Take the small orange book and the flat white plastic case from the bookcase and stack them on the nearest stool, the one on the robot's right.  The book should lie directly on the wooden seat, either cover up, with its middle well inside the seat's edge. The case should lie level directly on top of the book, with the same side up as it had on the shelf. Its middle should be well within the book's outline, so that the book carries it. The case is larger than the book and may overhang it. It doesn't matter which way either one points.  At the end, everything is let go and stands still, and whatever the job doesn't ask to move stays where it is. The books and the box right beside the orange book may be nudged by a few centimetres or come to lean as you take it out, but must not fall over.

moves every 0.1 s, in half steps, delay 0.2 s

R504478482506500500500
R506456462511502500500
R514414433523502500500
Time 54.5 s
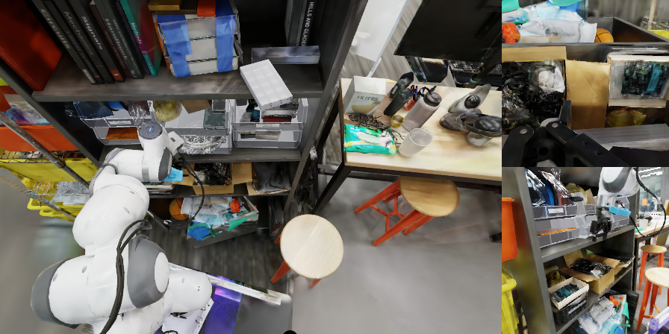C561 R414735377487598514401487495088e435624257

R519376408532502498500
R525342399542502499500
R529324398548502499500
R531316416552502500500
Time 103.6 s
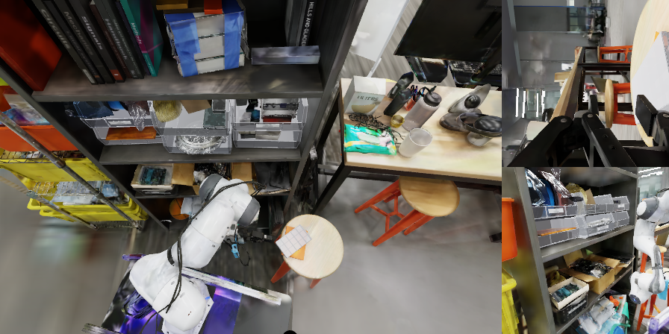C561 R525817325599497487503600499041e481702331

R496502499
hold
hold
hold
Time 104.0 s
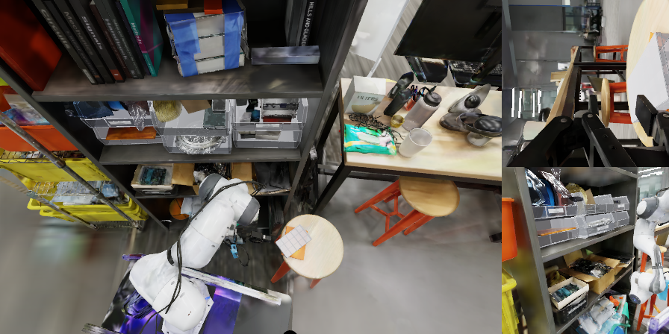C561 R524817324599500487500600500041e481701331

R503502497
hold
hold
hold
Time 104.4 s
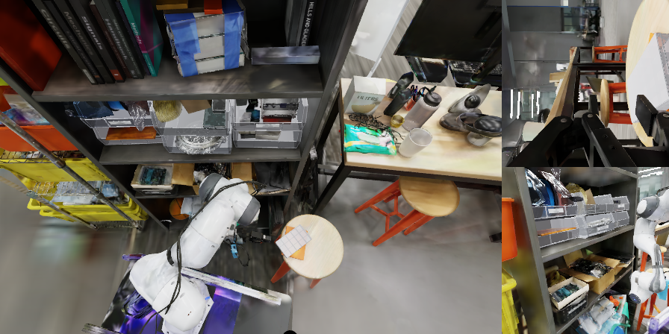C561 R524817324599500486500600500041e481701331

R500502503
R499502504
R500502503
hold
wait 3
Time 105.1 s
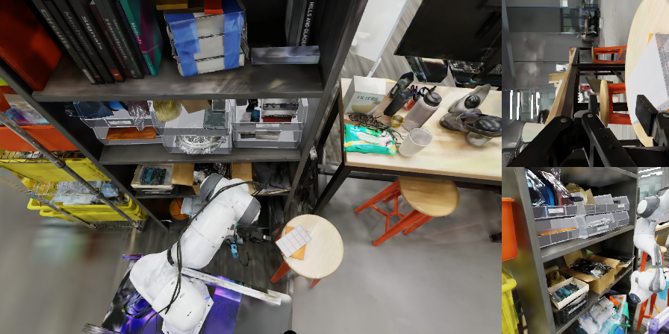C561 R524817324599500486500600500041e482701330

hold
hold
hold
hold
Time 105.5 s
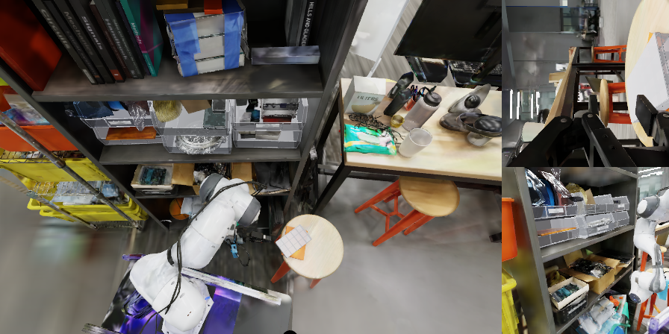C561 R524817324599500487500600500041e482701330

hold
hold
hold
hold
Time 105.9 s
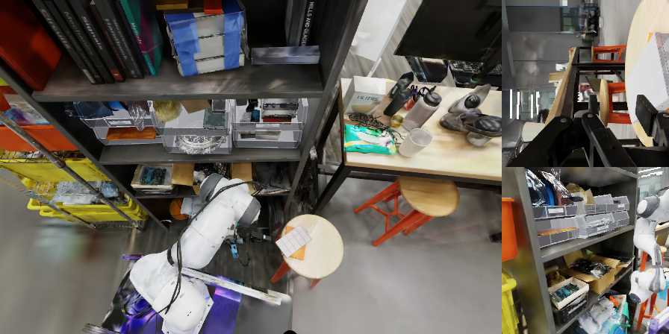C561 R524817324599500487500600500041e482701330

hold
hold
hold
hold
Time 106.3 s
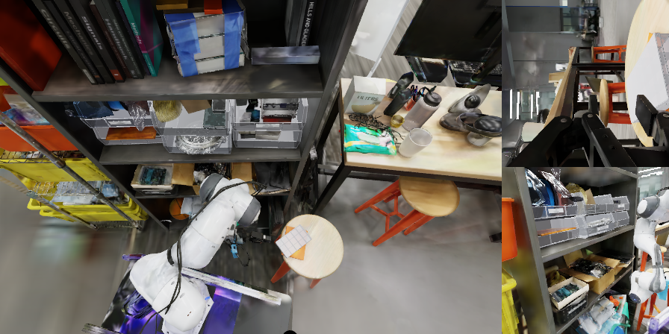C561 R524817324599501487499600500041e482701330

done
